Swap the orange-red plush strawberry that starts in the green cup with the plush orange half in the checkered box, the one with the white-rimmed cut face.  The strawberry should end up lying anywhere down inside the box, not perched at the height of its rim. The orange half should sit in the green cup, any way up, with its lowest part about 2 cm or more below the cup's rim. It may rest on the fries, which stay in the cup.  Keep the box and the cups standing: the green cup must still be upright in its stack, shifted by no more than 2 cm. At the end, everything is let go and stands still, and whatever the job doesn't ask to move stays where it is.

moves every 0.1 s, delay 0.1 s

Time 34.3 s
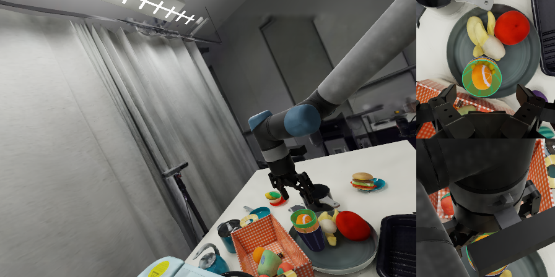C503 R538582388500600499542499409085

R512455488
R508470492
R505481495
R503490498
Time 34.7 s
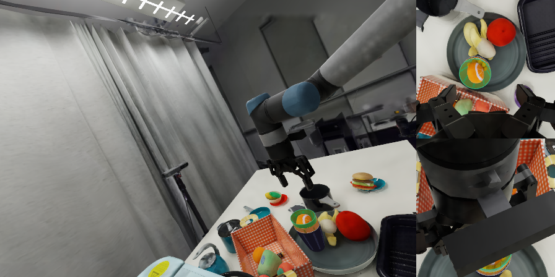C503 R541571385500600499542499409085

R502494499
R502497500
R501498500
R501498500
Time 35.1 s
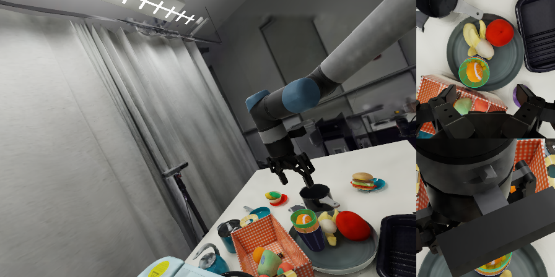C503 R541569384500600499542499409085

hold
hold
hold
hold
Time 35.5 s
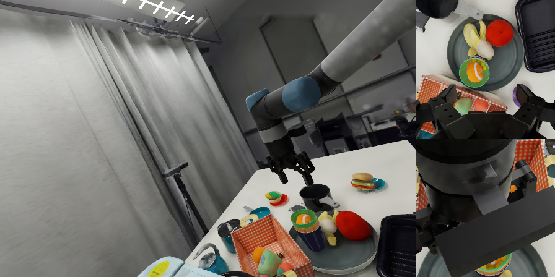C503 R542569384500600499542499409085

hold
hold
hold
hold
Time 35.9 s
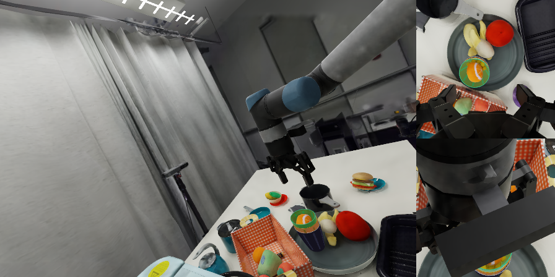C503 R542568384500600500542499409085

hold
hold
hold
hold
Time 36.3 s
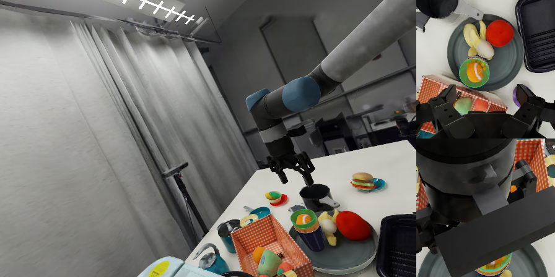C503 R542568384500600500542499409085

hold
hold
hold
hold
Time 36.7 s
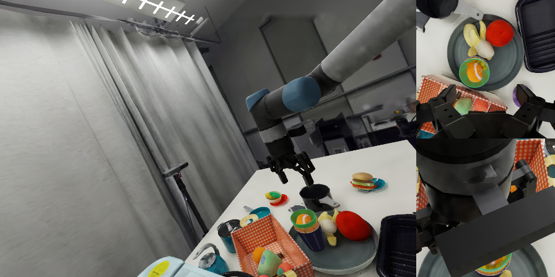C503 R542568384500600500542499409085

done
